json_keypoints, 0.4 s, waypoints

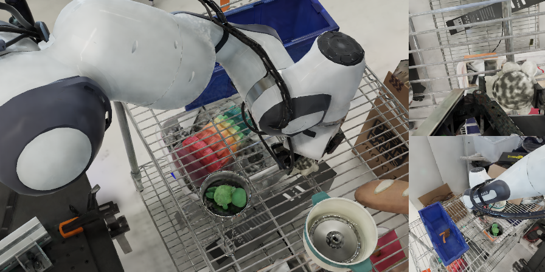R 728 114 16, -1 0 -100, 100 -5 -1, 51. Camera 365 -259 904, 20 49 -85, 92 -39 0
{"arm": {"points": [728.7, 114.4, 136.3, 692.2, 116.2, 16.6, 762.9, 112.7, 15.9]}}

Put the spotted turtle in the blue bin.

{"arm": {"points": [693.0, 213.4, 256.6, 673.4, 212.3, 137.2, 704.5, 212.8, 136.2]}}
